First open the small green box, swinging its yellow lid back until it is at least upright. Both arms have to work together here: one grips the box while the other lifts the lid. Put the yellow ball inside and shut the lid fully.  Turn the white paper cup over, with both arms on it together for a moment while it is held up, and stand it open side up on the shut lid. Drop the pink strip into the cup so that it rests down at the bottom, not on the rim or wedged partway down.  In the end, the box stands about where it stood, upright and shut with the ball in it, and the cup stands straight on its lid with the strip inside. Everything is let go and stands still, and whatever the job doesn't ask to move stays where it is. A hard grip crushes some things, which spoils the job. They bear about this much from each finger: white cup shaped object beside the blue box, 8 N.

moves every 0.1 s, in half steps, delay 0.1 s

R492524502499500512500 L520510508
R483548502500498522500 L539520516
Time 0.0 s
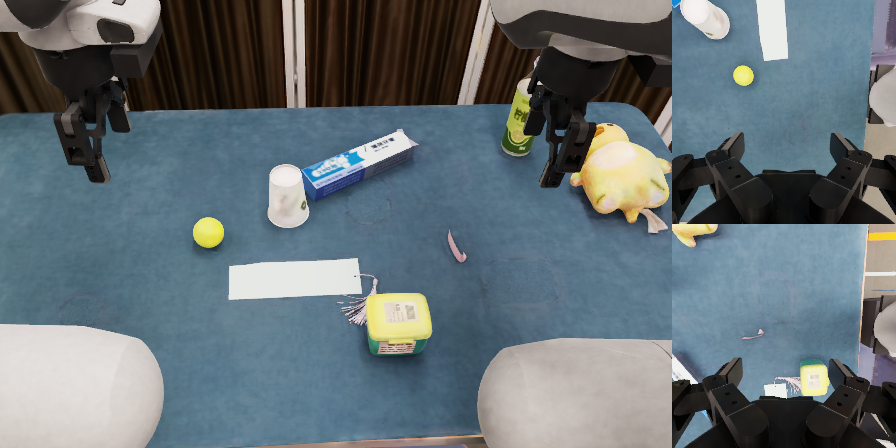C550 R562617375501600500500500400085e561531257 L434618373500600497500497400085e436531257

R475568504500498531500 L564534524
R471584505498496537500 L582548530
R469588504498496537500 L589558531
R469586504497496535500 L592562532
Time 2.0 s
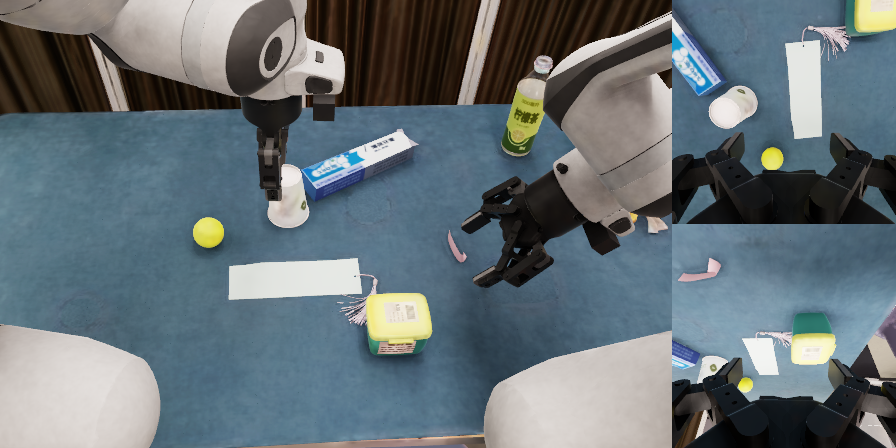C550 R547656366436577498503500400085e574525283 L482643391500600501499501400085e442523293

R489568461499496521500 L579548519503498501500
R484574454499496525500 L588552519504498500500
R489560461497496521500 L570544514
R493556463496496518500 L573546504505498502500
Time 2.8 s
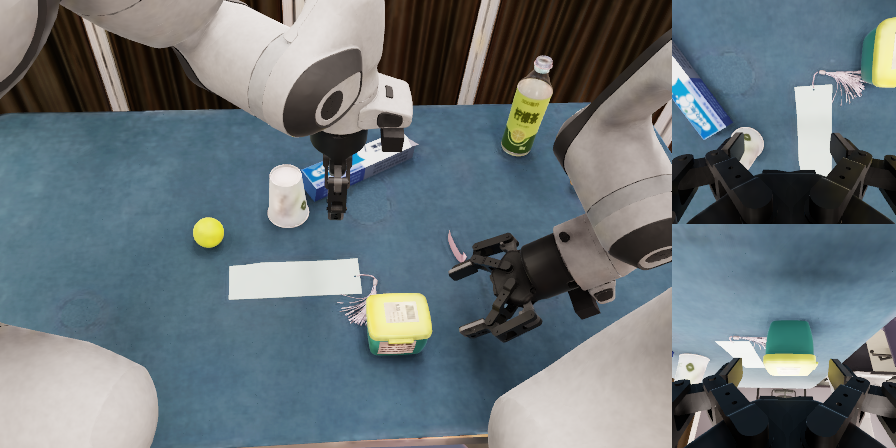C550 R543670356423564497504501400085e571525304 L503653392499600509500509400085e447525306

R502518499 L555534454518498500500
R499510503 L556536438522498500500
R497506504 L541530444516498501500
R496504502 L530524431518498500500
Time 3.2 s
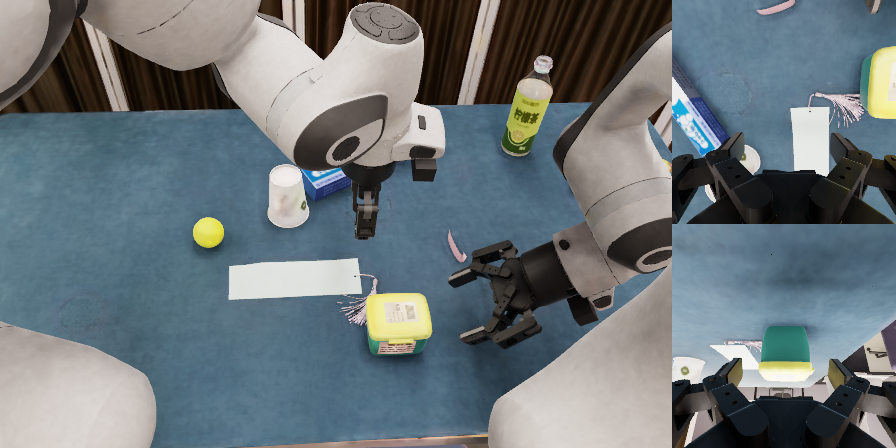C550 R544672356422563496505500400085e568525310 L512656387499598518501518402085e449525307

R499506498 L521516425521496501500
R501506497 L517512413527496500500
R502504499 L508506427521496501500
L505500421522498500500
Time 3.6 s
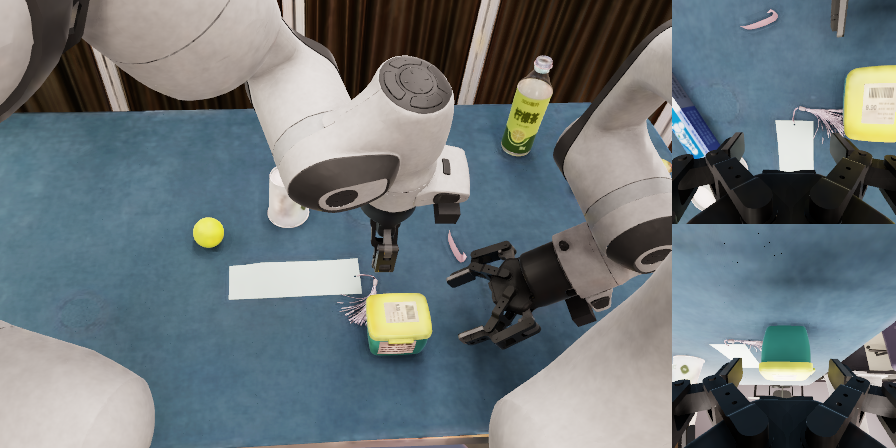C550 R543672356421562496506500400085e568526312 L518659377499596527502527404085e450525304

L504498420524496499500
L507498411529496499500
L502498428522498500500
L502500428522498500500
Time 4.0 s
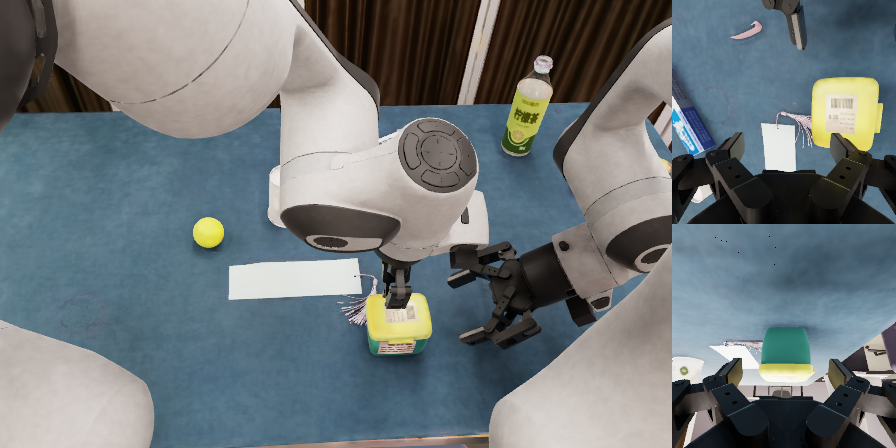C550 R544673356421562495506500400085e567526313 L521660365499593537502538407085e450525298

L498502434523496502500
L496506437523496502500
L494506443520496504500
L490504458518496504500
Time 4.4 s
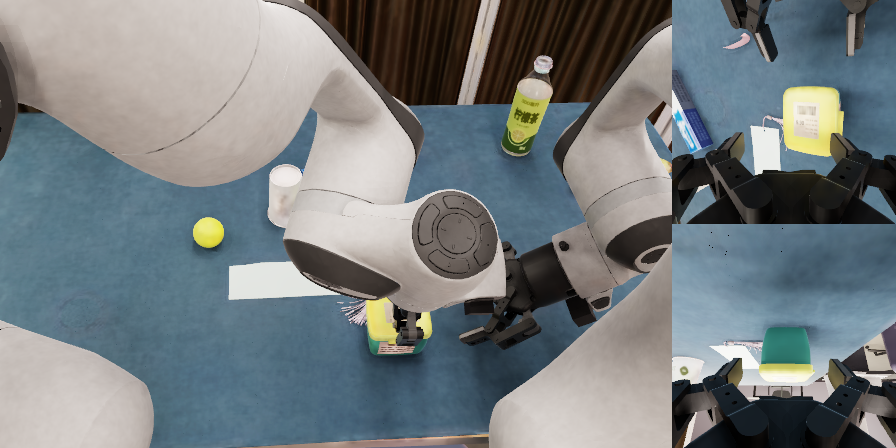C550 R544673356421562495506500400085e567526313 L523660355500589546503546411085e450524292

L487508470513496504500
L487512479511496504500
L487516484508498503500
L487518487506498504500
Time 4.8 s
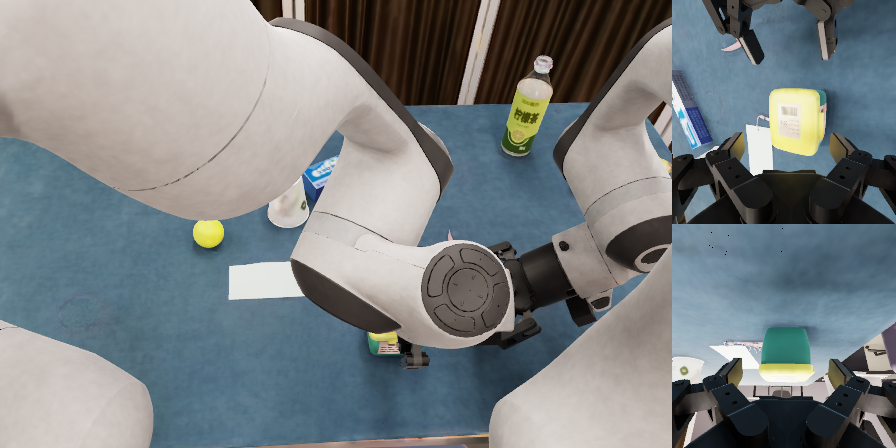C550 R544673356421562495506500400085e567526313 L524661350499586551504551414085e451524289

L487522487504498504500
L488524486504496504500
L490526485503496505500
L491524487
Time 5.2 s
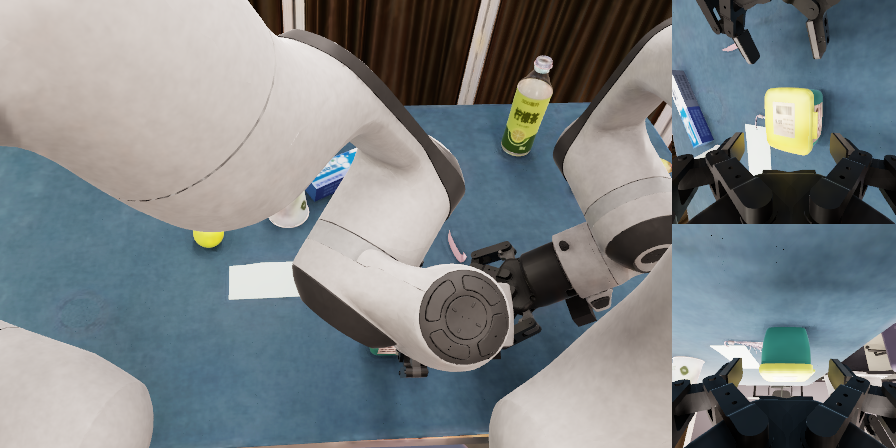C550 R544672356421562495506500400085e567526313 L524662348499585553504553415085e451525289

L492520493
L493516499
L494514501
R500502496 L495512503
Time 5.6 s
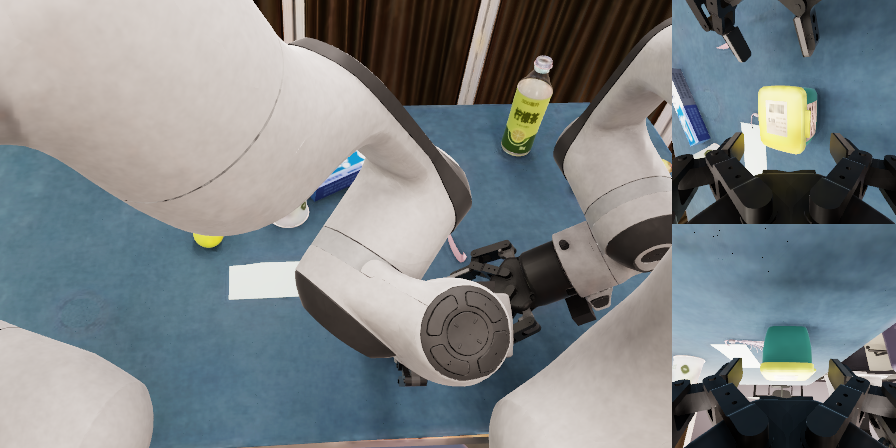C550 R544672356421561496506500400085e567526313 L524663346499585553504553415085e452525290

L495512503
L496510502
L501506502
L503502501
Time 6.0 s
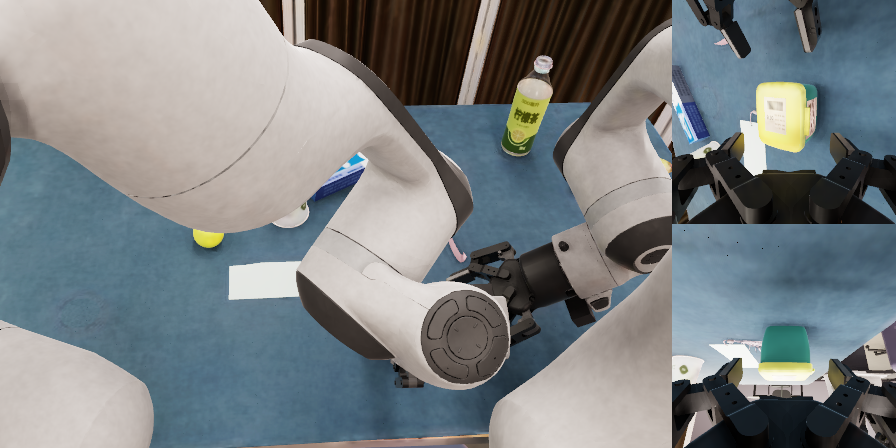C550 R543672355421561495506500400085e567526313 L522665346497584553504554416085e452525291

hold
hold
hold
hold
